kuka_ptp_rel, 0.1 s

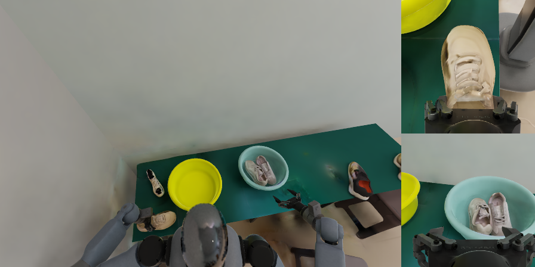R joints -127 51 108 121 49 -35 -52, 300 -456 286, 75 31 -59, 38 -93 -1, 103. L joints 148 -24 -92 -133 -6 27 61, 176 333 78, 2 -22 -98, -98 -19 2, 75. Camera -41 -4 1304, 62 2 -78, 1 -100 -3

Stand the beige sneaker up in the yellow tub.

L: PTP_REL {A1 -1.20, A2 -1.65, A3 -3.72, A4 -0.44, A5 -2.17, A6 -1.96, A7 4.03}
L: GRIP(34.5)
